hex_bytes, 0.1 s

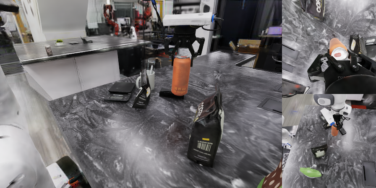R 154 170 586, 1 100 2, -95 0 31, 66. Camera 377, -2 45 89, 100 3 0

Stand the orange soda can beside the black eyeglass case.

79878683680380582DB3C
